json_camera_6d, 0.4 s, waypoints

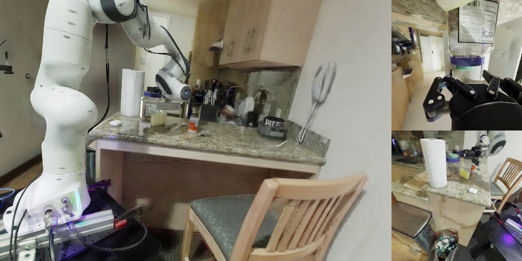R -235 -241 1199, -56 -21 80, -82 2 -57, 87. Camera 336, 15 -95 -28
{"arm": {"position": [-0.235, -0.241, 1.199], "rotation": [-0.105, 0.978, 0.181, -0.825, 0.016, -0.566], "gripper": 0.087}}

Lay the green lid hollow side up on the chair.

{"arm": {"position": [-0.248, -0.247, 1.224], "rotation": [-0.122, 0.961, 0.248, -0.819, 0.044, -0.573], "gripper": 0.087}}
